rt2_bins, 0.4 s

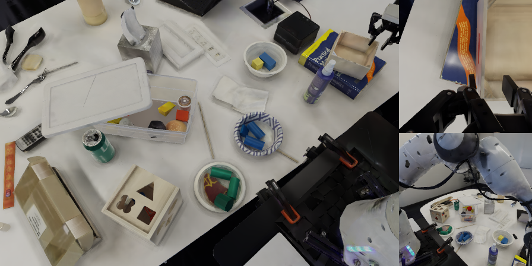R 330 -559 123, 1 5 -100, 93 37 3, 38. Camera 171 345 830, 35 -29 -89, -64 -77 0

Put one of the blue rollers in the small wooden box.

0 151 165 138 135 128 155 147
